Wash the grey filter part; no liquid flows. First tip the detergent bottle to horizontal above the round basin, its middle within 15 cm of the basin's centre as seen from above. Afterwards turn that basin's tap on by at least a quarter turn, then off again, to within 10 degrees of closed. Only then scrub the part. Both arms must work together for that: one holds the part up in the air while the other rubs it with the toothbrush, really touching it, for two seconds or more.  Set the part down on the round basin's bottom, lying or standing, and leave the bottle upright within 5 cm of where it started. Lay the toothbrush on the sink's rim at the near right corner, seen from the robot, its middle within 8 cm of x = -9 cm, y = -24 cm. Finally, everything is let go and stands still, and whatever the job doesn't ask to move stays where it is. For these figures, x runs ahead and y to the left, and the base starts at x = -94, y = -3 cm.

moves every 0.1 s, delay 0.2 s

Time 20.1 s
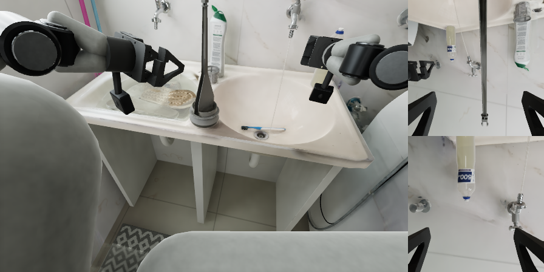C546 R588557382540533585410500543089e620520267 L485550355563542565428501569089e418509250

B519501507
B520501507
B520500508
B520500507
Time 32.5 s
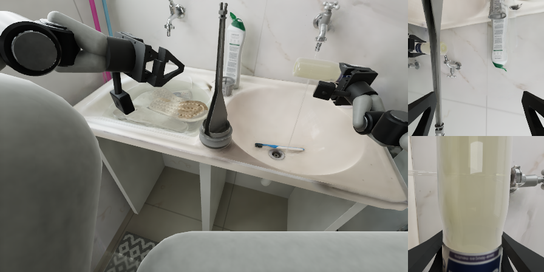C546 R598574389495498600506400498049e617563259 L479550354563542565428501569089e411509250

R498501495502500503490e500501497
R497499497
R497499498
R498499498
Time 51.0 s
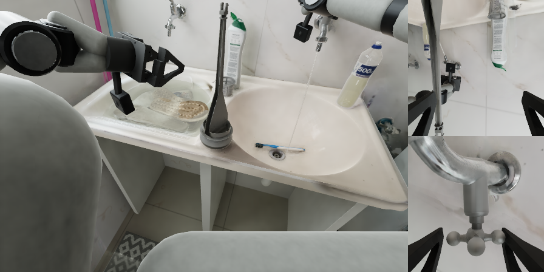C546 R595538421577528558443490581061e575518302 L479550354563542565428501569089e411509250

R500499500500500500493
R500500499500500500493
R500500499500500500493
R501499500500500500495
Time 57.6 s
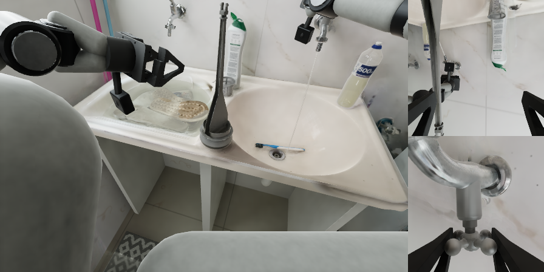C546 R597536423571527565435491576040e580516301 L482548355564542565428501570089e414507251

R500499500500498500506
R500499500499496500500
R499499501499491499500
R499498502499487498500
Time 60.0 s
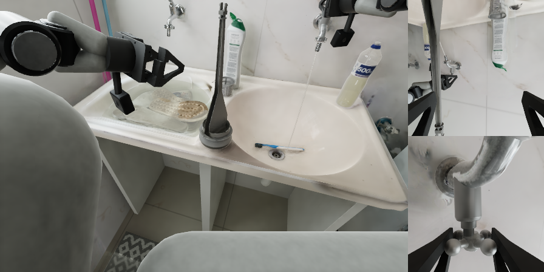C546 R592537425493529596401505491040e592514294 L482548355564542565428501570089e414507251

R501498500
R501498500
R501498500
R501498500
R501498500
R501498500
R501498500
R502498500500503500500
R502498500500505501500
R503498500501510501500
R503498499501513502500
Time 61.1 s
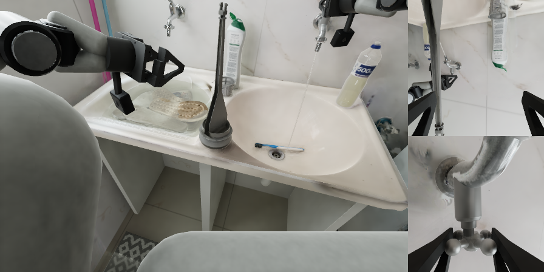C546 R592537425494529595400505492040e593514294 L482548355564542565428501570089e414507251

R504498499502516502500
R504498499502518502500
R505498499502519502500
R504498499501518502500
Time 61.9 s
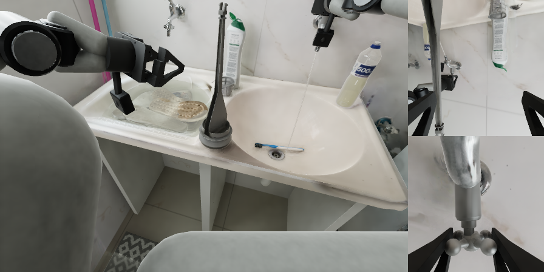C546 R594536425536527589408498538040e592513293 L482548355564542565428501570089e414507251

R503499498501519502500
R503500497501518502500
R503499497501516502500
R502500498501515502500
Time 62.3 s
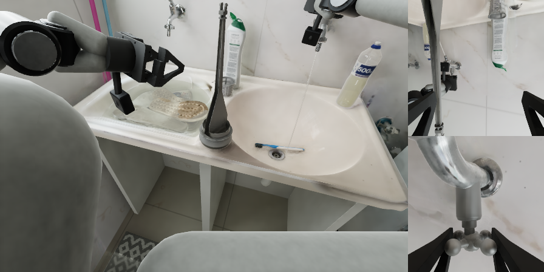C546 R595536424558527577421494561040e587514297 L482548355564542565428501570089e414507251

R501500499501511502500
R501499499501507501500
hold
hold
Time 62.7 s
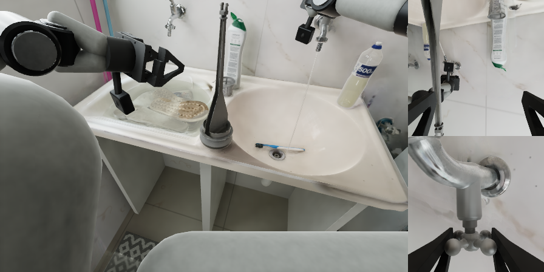C546 R597537423570528565434492575040e581516301 L482548355564542565428501570089e414507251

R501499500500500500531
R501499500500500500531
R500499500500500500519
hold
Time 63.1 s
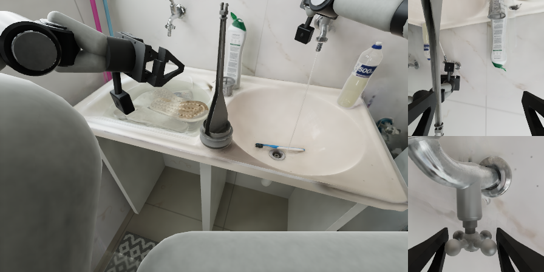C546 R597537423571528564435492576059e580516301 L482548355564542565428501570089e414507251

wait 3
R500499500500498500500
R500499500500496500500
R499499501500491499500
R497500502499487498500
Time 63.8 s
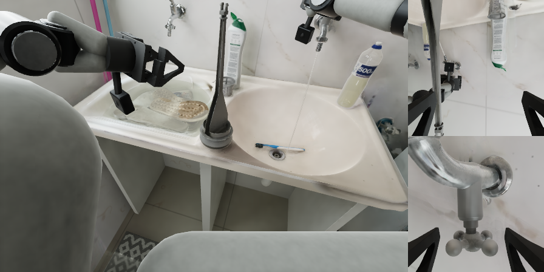C546 R597536423571528565435492575070e581516301 L482548355564542565428501570089e414507251

R498499501498484498500
R497499501498482497500
R498499500498482497500
R497497500498482497500
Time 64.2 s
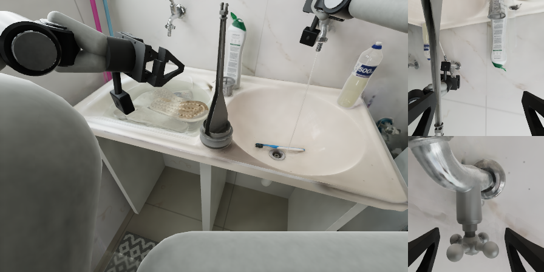C546 R596537424559527576422494562070e587515297 L482548355564542565428501570089e414507251

R496495500499481497500
R496496500499481497500
R496498500498482497500
R496499500498482497500
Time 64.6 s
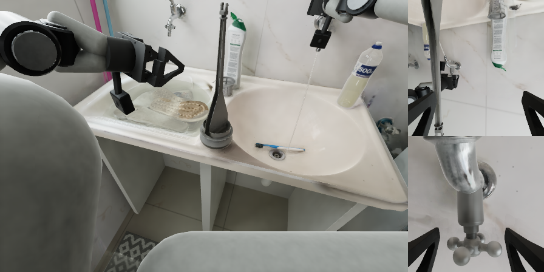C546 R596537424538527589408497540070e592513293 L482548355564542565428501570089e414507251

R498498499498484498500
R502498499498487498500
R501499499499490499500
R499499499499493500500
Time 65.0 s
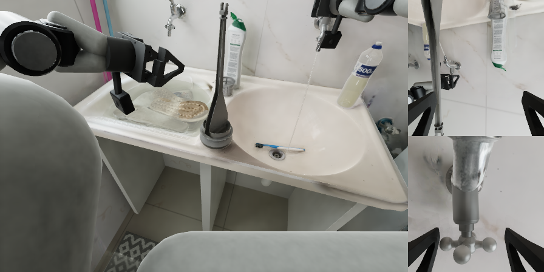C546 R594537425517527595401502517070e594513292 L482548355564542565428501570089e414507251

R498500499499496500495
R500502499499499500495
R498501499499499500493
R498501499499499500493
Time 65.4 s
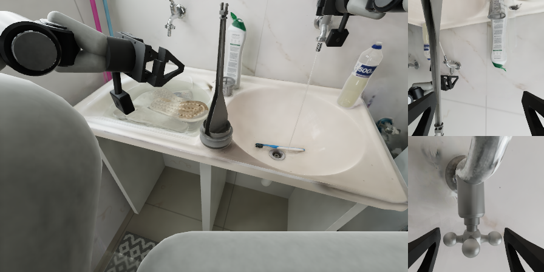C546 R594536425510527596401503510066e595513291 L482548355564542565428501570089e414507251

R498501499499499500493
R498501500499499500493
R498500500500500500493
R500499500500500500493
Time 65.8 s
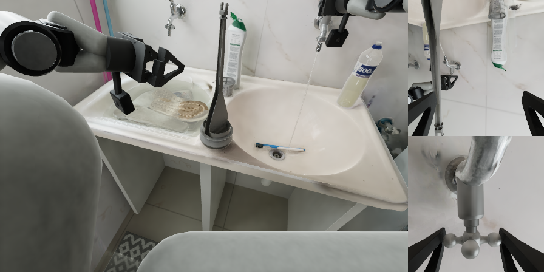C546 R594536424510527596400503509055e595513291 L482548355564542565428501570089e414507251

R500499500500500500493
R499499500500500500495
R499498500500500500495
R500498500500502500506
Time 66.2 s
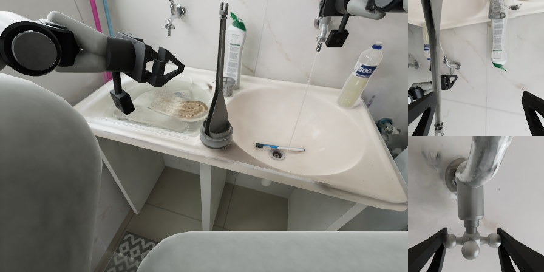C546 R594536424510528596400503509052e595513291 L482548355564542565428501570089e414507251

R500498500500504500500
R501499500501509501500
R501500499501513502500
R502499499501516502500
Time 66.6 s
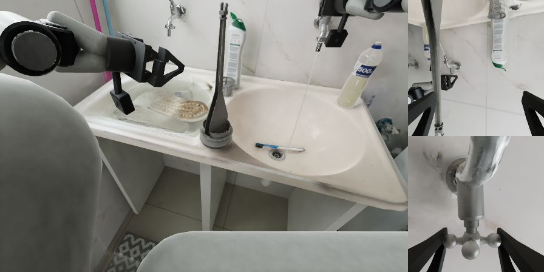C546 R594536424513528595401502513052e595513291 L482548355564542565428501570089e414507251

R503499498501517502500
R503499498501518502500
R503499498501519502500
R503500498501519502500
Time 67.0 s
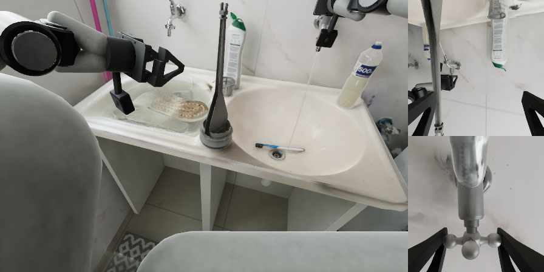C546 R595536424533527590406499535052e593513292 L482548355564542565428501570089e414507251

R502500498502518502500
R502499498502518502500
R502500497501519503500
R502500497501519503500
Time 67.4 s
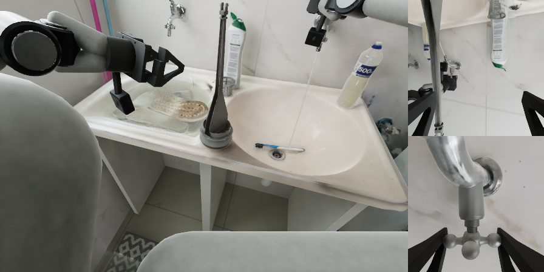C546 R596536423555526580418495558052e589514296 L482548355564542565428501570089e414507251

R502500497501519503500
R501500497501517503500
R501500497501515502500
R501500498501511502500
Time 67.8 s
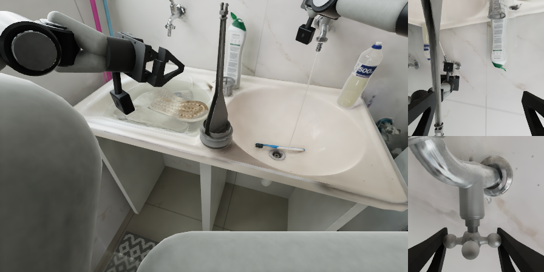C546 R597536422572528564436491576052e581516301 L482548355564542565428501570089e414507251

R500500498500508501500
R500500499500504501500
hold
R500500499500501500529
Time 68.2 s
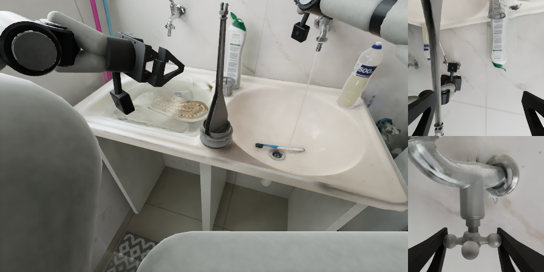C546 R597536422579528554447489584052e574517304 L482548355564542565428501570089e414507251

R500500499500501500529
R501500499500501500518
hold
hold
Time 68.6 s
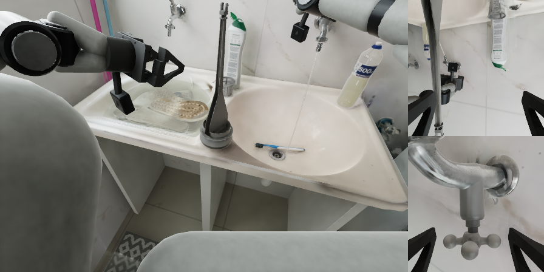C546 R597537422580529553447489584079e573517304 L482548355564542565428501570089e414507251

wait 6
R500496499e502497499
R497488498501498501500e507493496
R493477495501495501500e515486490
R491468490500492500500e522479484
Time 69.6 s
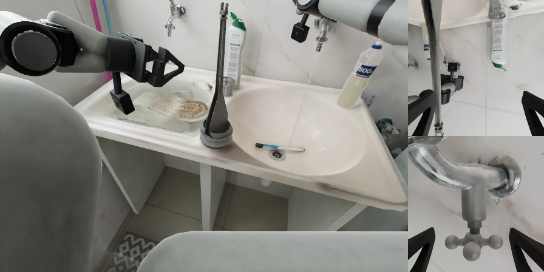C546 R597537422580529553448489584079e574516304 L482548355564542565428501570089e414507251

R491462483500491500500e526473478
R491467475498491501500e529471473
R491477468495491501500e529472469
R492486462493491501500e528473466
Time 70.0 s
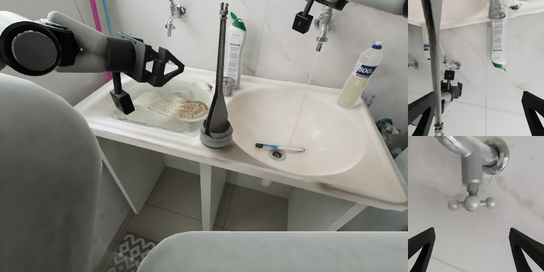C546 R592528417573531561439488578079e583510297 L482548355564542565428501570089e414507251

R492495457491492501500e525475464
R494501456491494501500e522478464
R495504459492495501500e518482468
R496505466493496501500e513487474
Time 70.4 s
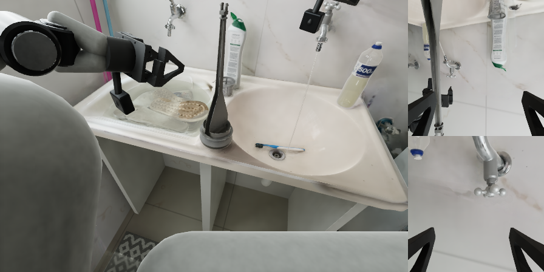C546 R587526402564540566430495571079e593501285 L482548355564542565428501570089e414507251

R498502478495497501500e508491483
R499498490e503495492
R498498497
R496499498
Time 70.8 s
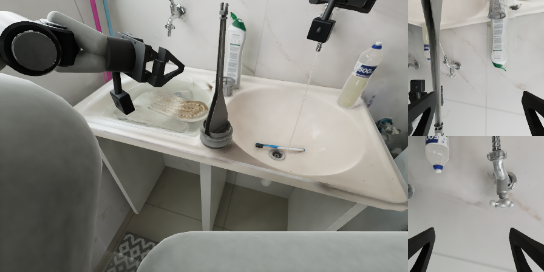C546 R587528391560546565427499569079e598497276 L482548355564542565428501570089e414507251

R496500498
R496500498
R496499498
R498499499
R499498500
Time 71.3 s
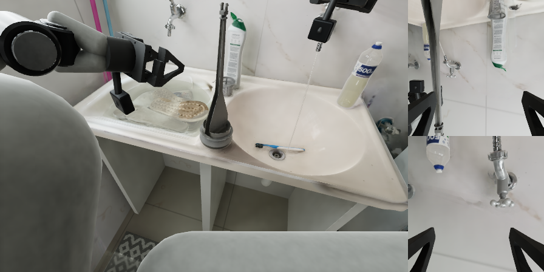C546 R586528390560547565427499568079e598496276 L482548355564542565428501570089e414507251

hold
hold
R500503500499500501500e500501501
R499515503497501506500e502506505
R497533507495501513500e504513511
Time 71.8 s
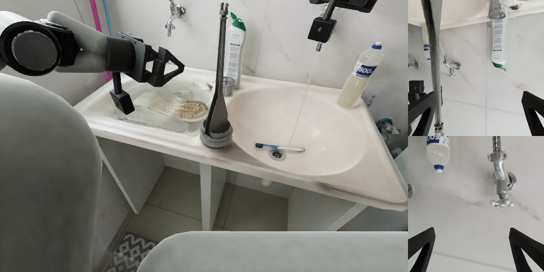C546 R586528390560547565427500568079e598497276 L482548355564542565428501570089e414507251

R497552509492502519500e506522516
R499568510490504524500e508530519
R496578509489505528500e509536520
R493585506488507531500e509542519
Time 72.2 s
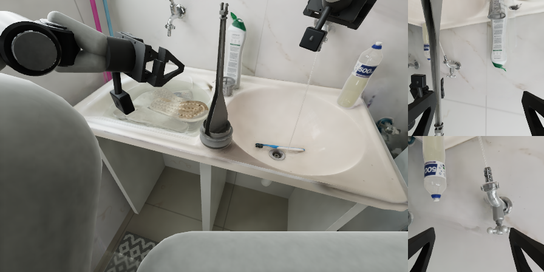C546 R584541392550563559429491569079e600503279 L482548355564542565428501570089e414507251

R493590501488510534500e509548517
R494592497488513535500e509552513
R497593492487515535500e508554509
R499591488488518533500e506555504
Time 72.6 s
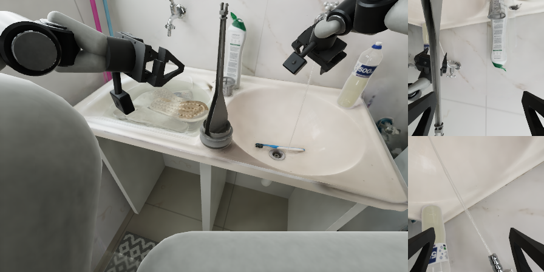C546 R581573394519588544445472579079e604519286 L482548355564542565428501570089e414507251

R500586485488520531500e505554499
R502580482489520529500e503551495
R505573481491520525500e502546492
R508565480491519521500e501540490
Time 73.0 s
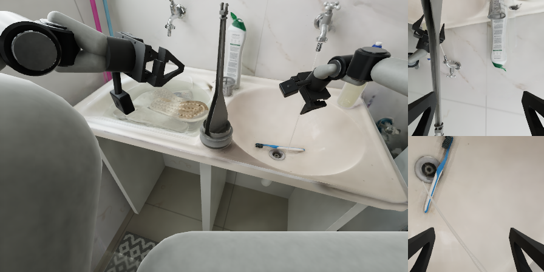C546 R579606389484594529480468593079e606540287 L482548355564542565428501570089e414507251

R507553481492517517500e500533490
R507539486495513512500e500524491
R505524491497508506500e499514495
R504510497499504502500e499506498
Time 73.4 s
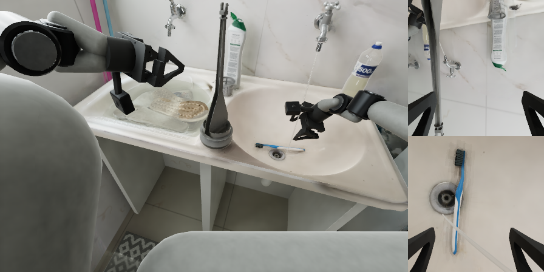C546 R582629382464590526511477597079e607554284 L482548355564542565428501570089e414507251

R502503501
R502500503
R501500502
R502501501
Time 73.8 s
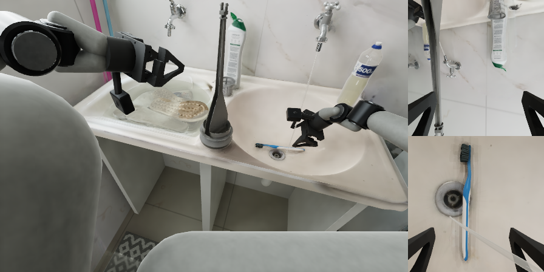C546 R582633380462589525515479597079e607557282 L482548355564542565428501570089e414507251

R502501501
hold
hold
hold
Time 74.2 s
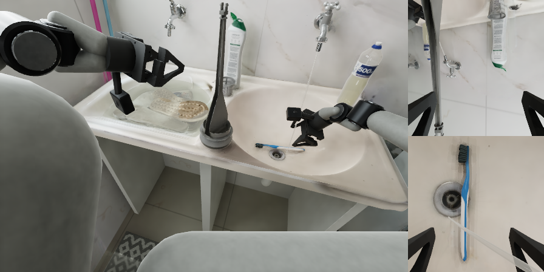C546 R582633381462589526516479596079e607557282 L482548355564542565428501570089e414507251

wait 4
R500501499 L503499499
R500502499 L505500499
R499505499499500500493 L509501498
R498507499499500500493 L511502498
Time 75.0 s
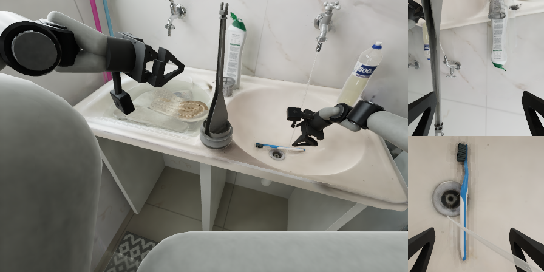C546 R583633381462589526517479596079e607558282 L482548355564542565428501570089e414507251

R497508498500500500488 L512503498
R497510498500500501492 L512503498
R498511498500500500488 L512503497
R497511498500499500492 L511503497
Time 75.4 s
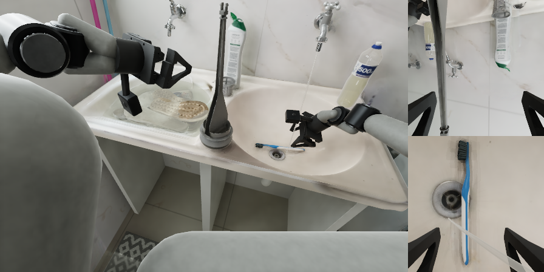C546 R583636381462589526518479596066e606559283 L487548355564541565428501570089e414508252

R495510498500499500488 L511503498
R495509498501499500492 L512503498
R496510499501499500490 L512503498e504498504
R497511499500499500495 L511504498e505497503
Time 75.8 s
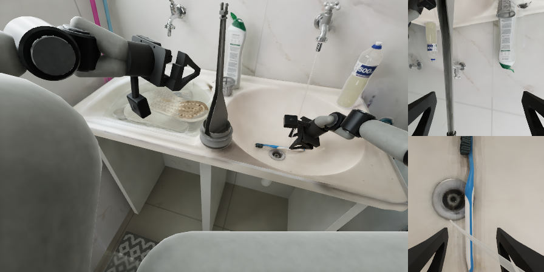C546 R582641380463589526519479596050e605562283 L491549354564541565428501570089e413510254

R497510500500500501495 L511494501
R496509501 L513491502503500501500
R496509502 L512500499
R496510502 L512501498
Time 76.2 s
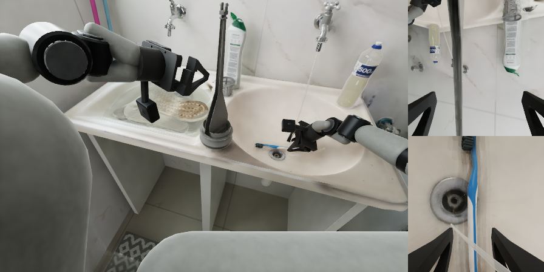C546 R582646380463589527520479596040e603564284 L496551353564542564428502570089e414510255

R495508502 L511503498
R496506502 L510504498
R497503502 L508503498e504494502
R497501501 L507503498e505493502
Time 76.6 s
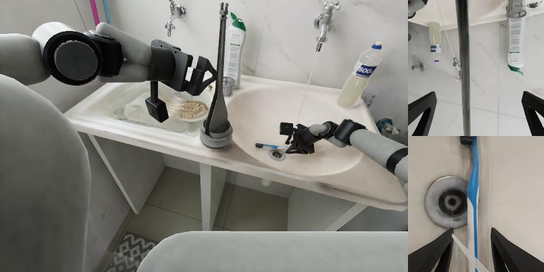C546 R581650381463589527520479596040e600566285 L500551353564542565428501570089e415511257

R497500501 L507494502
R498500501 L508492502503500501500
L504498501
R498498500500498500461 L504498500
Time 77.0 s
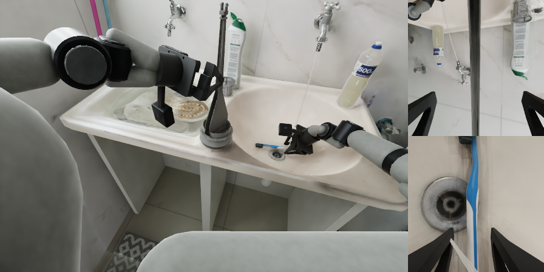C546 R581651381462589527520479596040e598567286 L503553351564543564428502570089e416510258

R499498500500498500461 L505499500
R499498500500499500477 L504499499e505492500
R499495500500499500491 L502499499e505490499
R499493500500499500491 L500495502
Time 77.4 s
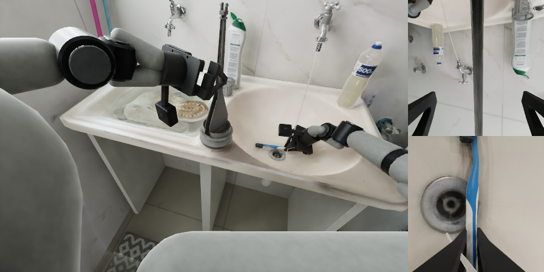C546 R581652381462589527519479596010e598567286 L505554351564543564428502570089e416511259

R498493501500499500491 L501492503
R500495499 L501497501
R500495498
R500493499
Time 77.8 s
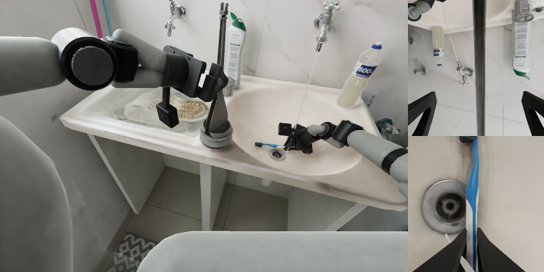C546 R580651381462588527519479596010e599567286 L505554351563544564428501570089e417509259

R500493499 Le504492498
R500492500 Le505491498
R500493500 L501497499
R500493500 L502497499
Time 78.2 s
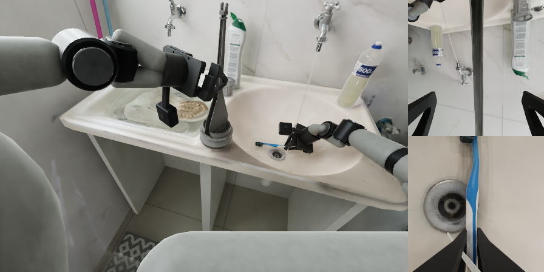C546 R580650381462588527519479596010e600567286 L504554351563543565428501569089e418508259

R500493499
R500493499
R500494500
R500496500
